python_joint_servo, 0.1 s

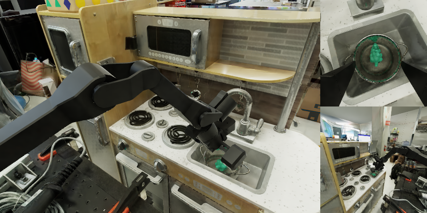R joints -17 161 114 -12 0 0, 575 -174 105, 49 -15 -86, -29 -96 0, 86. Camera 115 -330 588, 63 55 -55, 63 -77 -5
arm.servo_j([-0.292, 2.814, 1.982, -0.208, 0.002, -0.002])
arm.gripper.move(0.086)

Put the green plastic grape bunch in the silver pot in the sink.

arm.servo_j([-0.292, 2.779, 1.942, -0.203, 0.003, -0.001])
